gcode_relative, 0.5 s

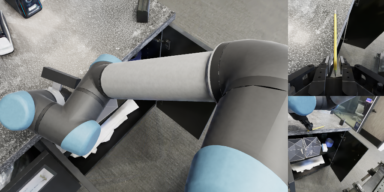R 711 186 406, 20 -54 -82, -94 -34 0, 20. Camera 309 348 1154, 31 -35 -88, -74 -67 0

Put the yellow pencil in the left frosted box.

G91 G1 X-0.1 Y0.0 Z-1.6
